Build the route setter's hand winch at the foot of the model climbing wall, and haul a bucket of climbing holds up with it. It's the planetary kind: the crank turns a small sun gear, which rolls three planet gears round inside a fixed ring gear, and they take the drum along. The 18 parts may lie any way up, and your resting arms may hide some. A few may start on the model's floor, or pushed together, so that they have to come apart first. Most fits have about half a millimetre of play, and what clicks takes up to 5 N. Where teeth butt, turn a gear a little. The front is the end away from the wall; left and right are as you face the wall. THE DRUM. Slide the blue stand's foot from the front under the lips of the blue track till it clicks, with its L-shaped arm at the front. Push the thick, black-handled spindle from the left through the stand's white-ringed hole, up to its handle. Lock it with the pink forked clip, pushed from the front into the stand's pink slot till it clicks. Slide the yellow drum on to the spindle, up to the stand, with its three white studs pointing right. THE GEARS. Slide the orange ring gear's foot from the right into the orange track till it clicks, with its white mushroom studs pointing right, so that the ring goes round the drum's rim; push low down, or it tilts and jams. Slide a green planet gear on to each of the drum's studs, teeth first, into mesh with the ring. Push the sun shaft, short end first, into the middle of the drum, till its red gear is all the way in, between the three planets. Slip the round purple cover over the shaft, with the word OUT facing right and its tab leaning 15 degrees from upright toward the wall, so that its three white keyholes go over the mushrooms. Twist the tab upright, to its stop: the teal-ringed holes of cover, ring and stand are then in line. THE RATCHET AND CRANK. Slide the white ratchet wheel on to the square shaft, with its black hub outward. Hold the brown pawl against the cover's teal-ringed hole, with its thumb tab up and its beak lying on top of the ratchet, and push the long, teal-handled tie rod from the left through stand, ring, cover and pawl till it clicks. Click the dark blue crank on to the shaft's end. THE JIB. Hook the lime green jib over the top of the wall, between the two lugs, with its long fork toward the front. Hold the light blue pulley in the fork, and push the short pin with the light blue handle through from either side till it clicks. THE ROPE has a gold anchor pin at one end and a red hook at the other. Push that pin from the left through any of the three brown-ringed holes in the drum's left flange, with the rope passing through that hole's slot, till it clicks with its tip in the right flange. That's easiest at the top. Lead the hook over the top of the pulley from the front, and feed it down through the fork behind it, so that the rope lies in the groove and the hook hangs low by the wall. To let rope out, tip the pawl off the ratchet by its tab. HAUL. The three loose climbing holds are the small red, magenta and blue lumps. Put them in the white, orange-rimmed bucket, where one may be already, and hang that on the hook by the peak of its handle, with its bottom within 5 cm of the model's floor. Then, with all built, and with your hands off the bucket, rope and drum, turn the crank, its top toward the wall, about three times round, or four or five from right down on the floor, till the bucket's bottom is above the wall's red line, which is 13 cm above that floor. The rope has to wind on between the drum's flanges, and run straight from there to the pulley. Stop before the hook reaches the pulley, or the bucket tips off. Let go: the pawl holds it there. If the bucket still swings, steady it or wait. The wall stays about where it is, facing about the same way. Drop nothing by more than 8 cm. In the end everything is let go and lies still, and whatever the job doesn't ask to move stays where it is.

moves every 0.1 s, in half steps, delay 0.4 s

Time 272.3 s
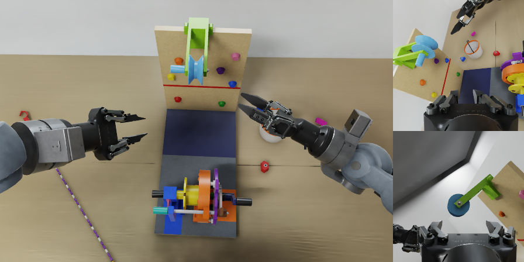C563 R528644342410482540521564574081e640625239 L478648325554569549515549414029e376576226

R571546444506504464500 L468562426483482487500e545618382
R571548444506504464500 L453584411478480493500
R571550446506504464500 L454590405476480495500
R569548446506504464500 L451586409476478499500e552494371
R569550446504504464500 L453586407476478501500e543460384
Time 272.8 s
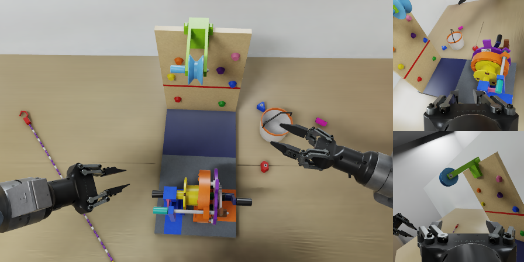C563 R548657328411512544544548576081e646610220 L467667305558570542531530410029e371629200

R571550444504504464500 L452588405476478505500
R571548446506504464500e482428459 L450588407475478509500
R571548446506504464500e480426467 L451586409475480511500e532436430
R569550444504504464500 L451586407475480515500e517424451
R570550442504504464500 L452588403475482519500
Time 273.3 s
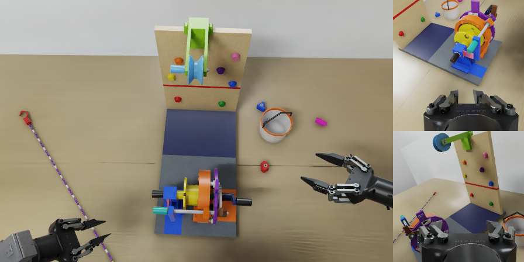C563 R568670315421538549560525576081e645594204 L454690282551577538549511413029e384634168

R536530464503502480500 L476550440483490511500
R505508486 L497514480494498502500
R494500498
R496502498
R496502498
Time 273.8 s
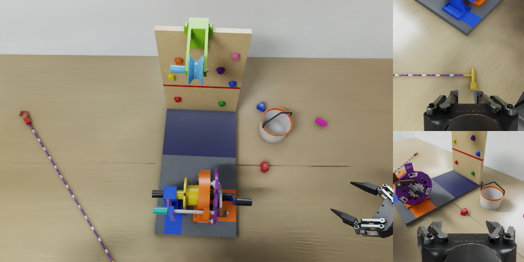C563 R587682302439558555567500574081e640579194 L441711260534589529563501422029e392621153

R496502498
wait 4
L518522501500502500500
L536544504500504500500
L536546506
L528542508500504500500e461506550
L519538509e461500552
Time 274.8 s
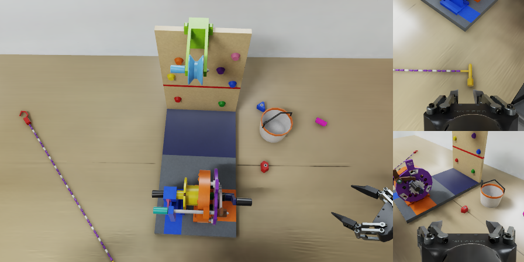C563 R587683301440558555567499574081e640578194 L442713259534590528563501422029e391621154

L515536509
L508520506
L500506504
L498500504500498500472
L500498504500498498472
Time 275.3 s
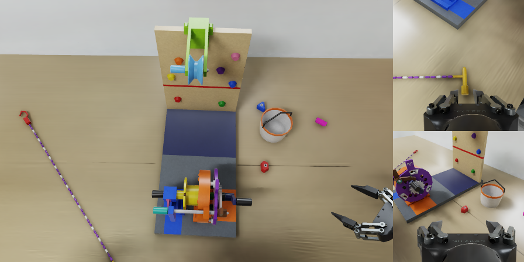C563 R587683301440558555567499574081e640578194 L449724260535590527560501420029e384624163

L500498502500500498482
L500498502500500500487
L500500500500500500487
L502498502500500500487
hold
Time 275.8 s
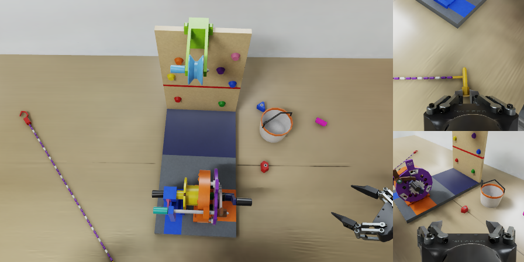C563 R587683301440558555567499574081e640578194 L450725261535590527560500420014e383625165

hold
L494476504
L489450509
L485438513e490460501
L487438513e488454503
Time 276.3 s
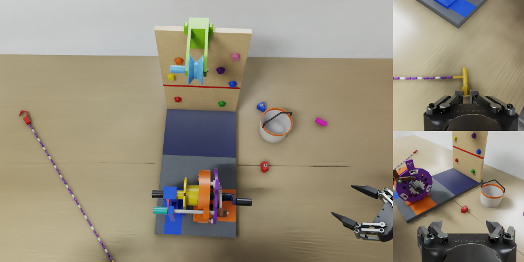C563 R587683301440558555567499574081e640578194 L450725261535590527561500420014e383625165

L490466505
L498490500
hold
hold
hold
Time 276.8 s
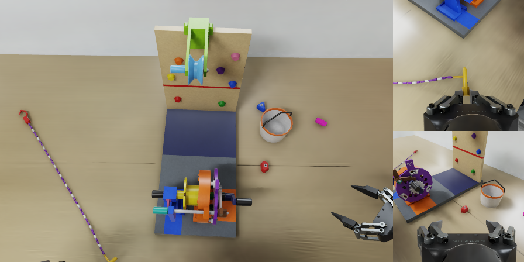C563 R587683301440558555567499574081e640578194 L447713264535590527561500420014e382619165

hold
L478500535494508504490
L456500571488518505490
L435498612485526509490
L432500624483530509490
L452492639488530507490
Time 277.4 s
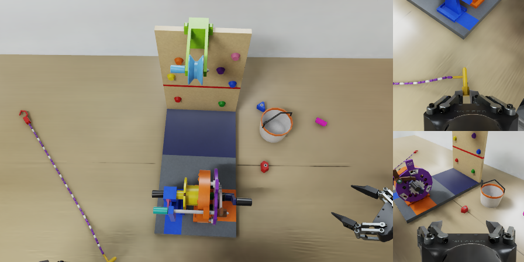C563 R587683301440558555567499574081e640578194 L447713264536590525559499420014e380617170

L472488641488528505490
L510484631490528501490
L536482626492528498490e548474673
L572484599492528494490e555500646
L595486582493524490490
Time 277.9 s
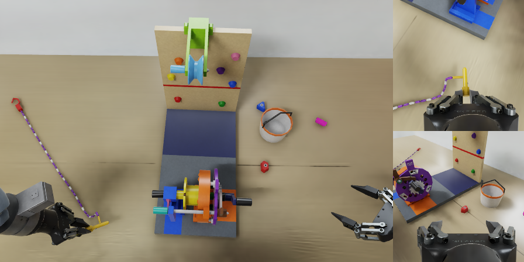C563 R587683301440558555567499574081e640578194 L438711290536593502536488407014e368606217

L609486549493522488490
L608486535495520490490
L588492509496516492490
L568496498498512492490e524518532
L557500489496508492490e519520523
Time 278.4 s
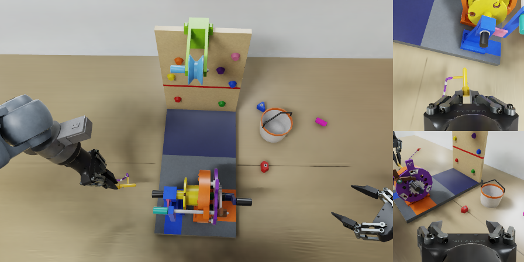C563 R587683301440558555567499574081e640578194 L457706315540590484510479403014e380599258

L561500488496510492490
L536500494498506496490
L510500501
L498500504
hold
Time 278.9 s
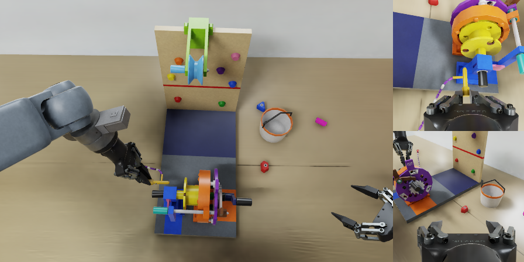C563 R587683301440558555567499574081e640578194 L479704315545586475494475403014e389601271

hold
hold
hold
hold
hold
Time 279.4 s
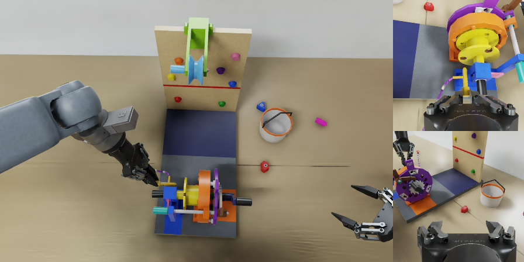C563 R587683301440558555567499574081e640578194 L480704315545586475494475403014e391602273

hold
L506502500496500498490
L514504501492498496490
L522504501
L526502500
L518500499
L506500496
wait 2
L504500496
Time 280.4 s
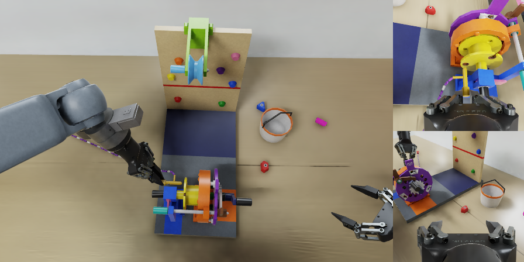C563 R587683301440558555567499574081e640578194 L484705316547584472494472404014e393603275

L506500496
L508500496
L510500497
L512500497
L512500499
L512500497e511488511
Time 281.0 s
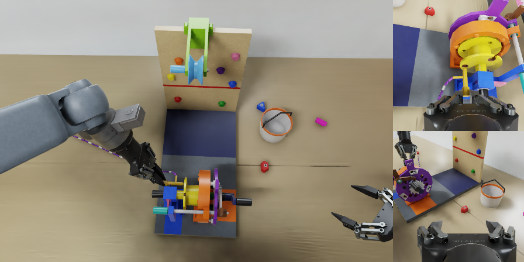C563 R587683301440558555567499574081e640578194 L485705315547584472494472404014e394603276

L514500497e513486511
L512498497
L508498498
L508500498
L512500499
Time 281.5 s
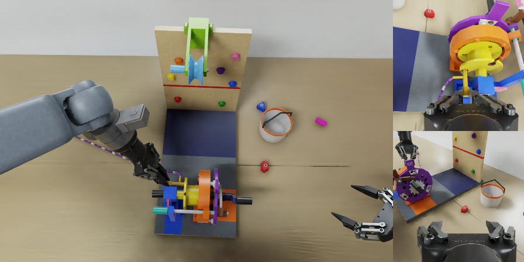C563 R587683301440558555567499574081e640578194 L488705315547584472495471404014e395602277

L514500499
L508500498
L508500496e511486509
L512500497e513484511
L512498499
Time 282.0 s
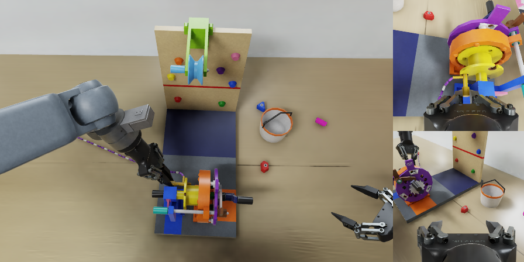C563 R587683301440558555567499574081e640578194 L490705315547584472494472404014e397601278

L508500498
L508500498
L510500499
L514500497
L510500499
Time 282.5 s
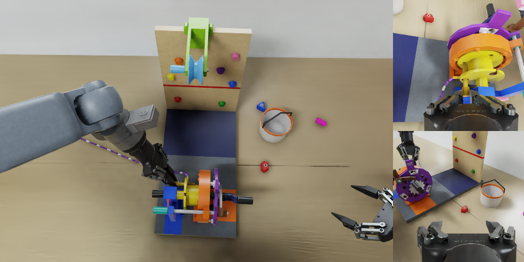C563 R587683301440558555567499574081e640578194 L493705315547584472494472404014e399600280

L510500497e513486509
L512500497e515484511
L512498497
L510498497
L510498497
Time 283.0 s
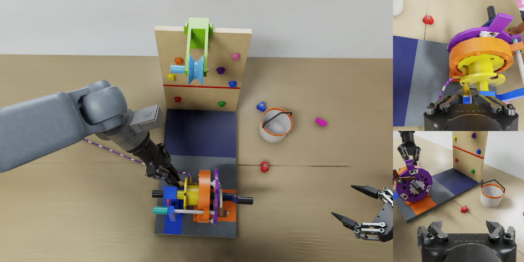C563 R587683301440558555567499574081e640578194 L495705315547584472495472404014e400600281

L512498497
L514500497
L510500497e513488509
L508500496e512488507
L500500500500500500490
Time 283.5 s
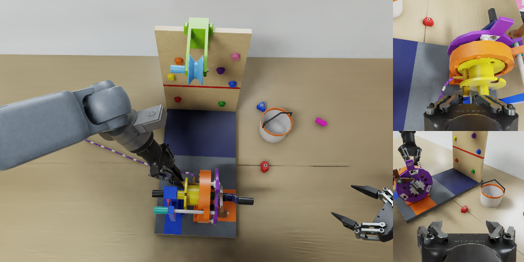C563 R587683301440558555567499574081e640578194 L497705315547584472495472404014e402598282

hold
hold
hold
L502500500500500500514
L500500500500500500508
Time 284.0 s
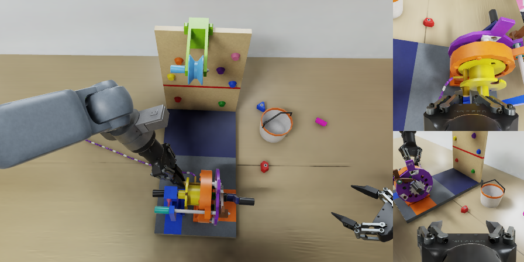C563 R587683301440558555567499574081e640578194 L497705315547584473495471404014e403596283

L500500500500502500506
hold
hold
hold
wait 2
L492486504
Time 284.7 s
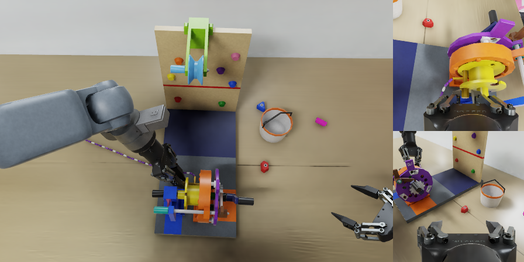C563 R587683301440558555567499574081e640578194 L498705315547584472495471404021e403595282

L483472509
L465456522502500502508
L448450531504502504508
L452470531506502506506
L463496524506502506500
L453510521506506508500
L440510532507508510500
L415512547511510517500
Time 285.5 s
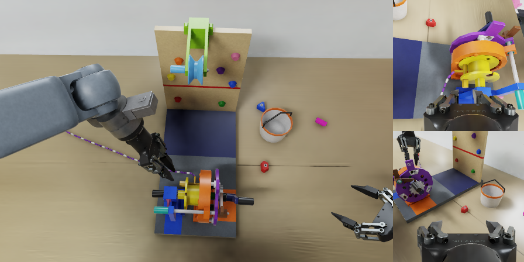C563 R587683301440558555567499574081e640578194 L490696319545585473494473404028e401591280

L399516554515514521500
L388516561517514521500
L384516561515514521500e494506498
L382518563515516523500e492512498
L386520561515514521500
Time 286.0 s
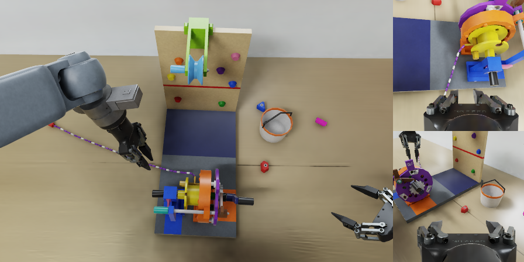C563 R587683301440558555567499574081e640578194 L473699327532592476488479403028e401588280

L386520559515514521500
L382520559517514523500
L382518559517516523500
L384518557515516523500
L384520559515514521500e492528500
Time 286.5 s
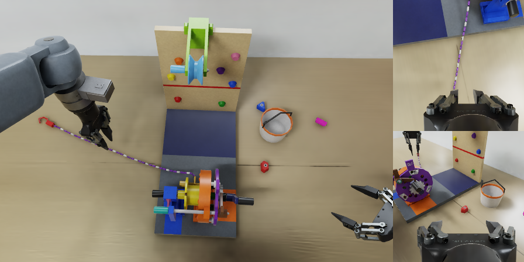C563 R587683301440558555567499574081e640578194 L442703343510599487476490403028e401588279

L382522557515514521500e488536499
L382522557515514521500
L384520559515514523500
L432514532509508513500
L480506505e494512498
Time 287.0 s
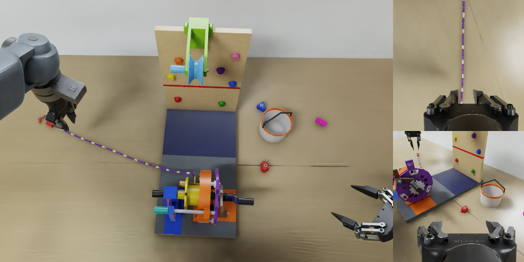C563 R587683301440558555567499574081e640578194 L408709361486599504461498408028e401591280

hold
L504504498
L500504496
L500504496
hold
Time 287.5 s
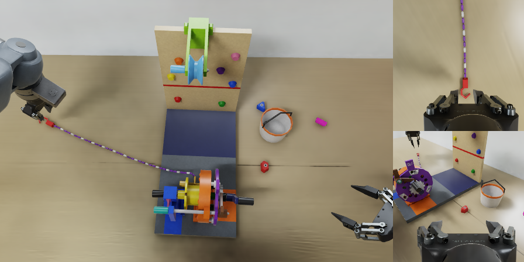C563 R587683301440558555567499574081e640578194 L394710368476596512455501411028e400594280

hold
hold
hold
hold
L498520502500498500500
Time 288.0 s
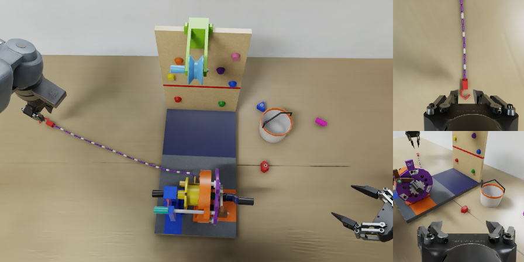C563 R587683301440558555567499574081e640578194 L394711368477596512455501411028e400595280

L494538504
L494532502
L496524504500498500500
L496522506
L498524504
L498516504500498500500
L498512504
L498510506
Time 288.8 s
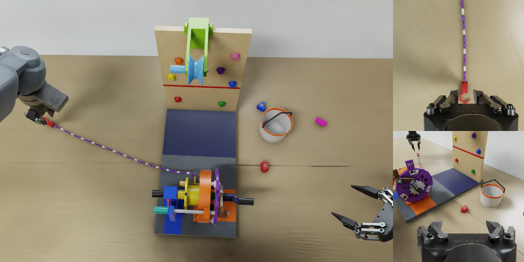C563 R587683301440558555567499574081e640578194 L392718368477596512457500410028e401599282

L498510504
L500510504
L500512504
L500510504
L500504504
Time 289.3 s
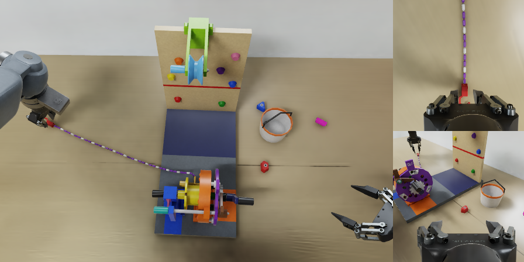C563 R587683301440558555567499574081e640578194 L391722369476596511458500409028e402602283

hold
L504500502
L504500502
L504500502
hold
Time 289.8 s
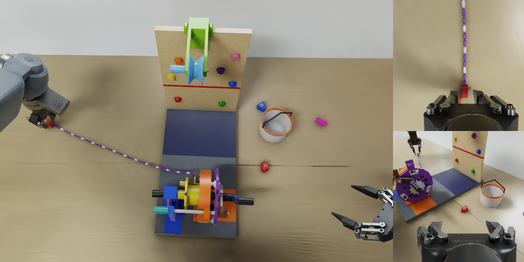C563 R587683301440558555567499574081e640578194 L390724369476596511458500409028e403604283

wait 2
L500502500
L500504500
L500506500
L500506500
L500506500
L500506500
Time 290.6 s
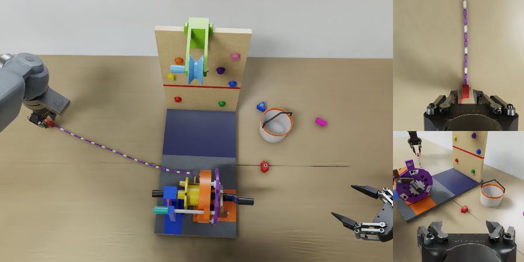C563 R587683301440558555567499574081e640578194 L391725369476596511458500409028e403604284

L502506500
L500506500
L500506500
L500500500
L500500500
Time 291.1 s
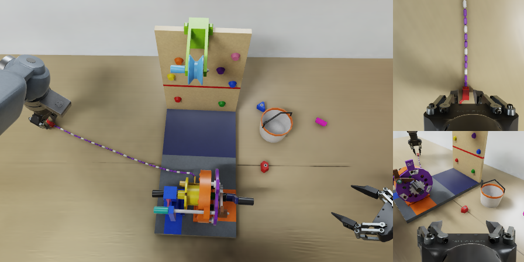C563 R587683301440558555567499574081e640578194 L391726369476596511458500409028e404605284

hold
hold
hold
hold
L500500498500500500472
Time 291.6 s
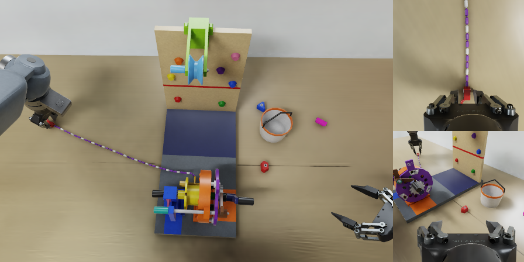C563 R587683301440558555567499574081e640578194 L391726370477596512458501409028e404605284

L500500498500500500472
L498500500500500500482
L498498500500500500489
L498498500500500500488
L498500500500500500488
hold
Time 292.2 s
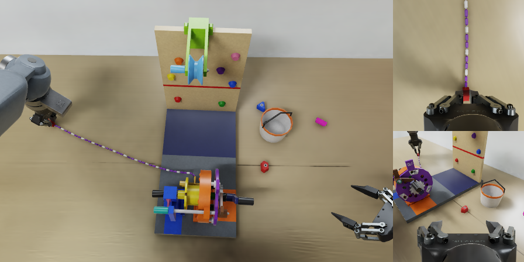C563 R587683301440558555567499574081e640578194 L391726370477597512457500410013e404605284

hold
L498474500
L498448498
L500434502
L502436500
L502464498
L502488500
hold
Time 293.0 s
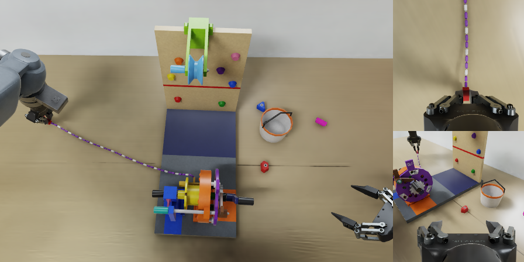C563 R587683301440558555567499574081e640578194 L391720369477597511458500409013e402602283

hold
hold
hold
L519468489
L541436480
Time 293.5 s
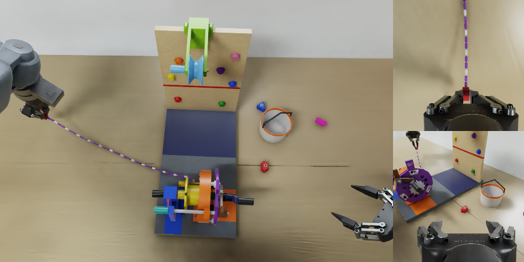C563 R587683301440558555567499574081e640578194 L391713369477597512457501410013e400597281

L563412480
L572410472
L572404470
L572400472502504496490e478460465
L565398480505506490490e472468460
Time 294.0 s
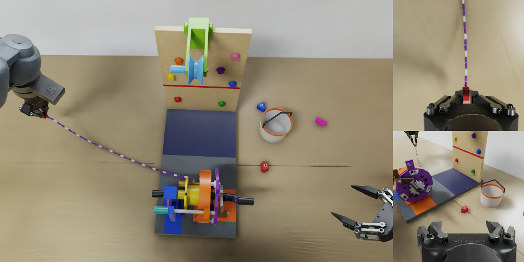C563 R587683301440558555567499574081e640578194 L395705366476596511458500409013e399592278

L557402483507506486490
L557398487509508483490
L561396488511512479490
L569390486514514473490
L577388485516514469490
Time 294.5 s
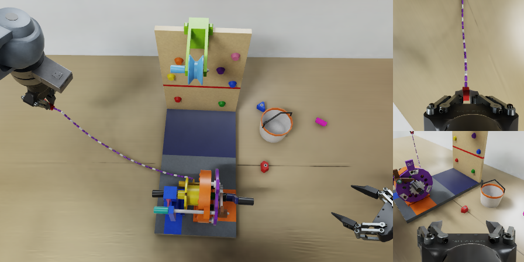C563 R587683301440558555567499574081e640578194 L411680359480597513457503410013e393580269

L581388483518516467490
L585392481518518467490
L589396479518518465490
L596398478520518463490
L600406476520518459490
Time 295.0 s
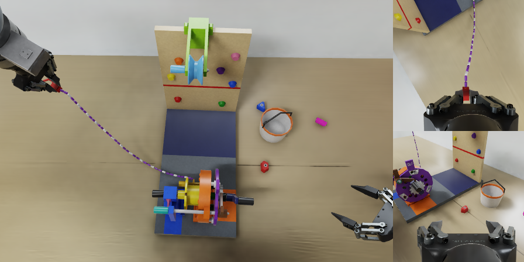C563 R587683301440558555567499574081e640578194 L428653355505597525451524416013e385575256

L604412472521520457490
L606426470523522455490
L612434469525522455490e475554476
L616458465523524453490e479560485
L621470461521526451490
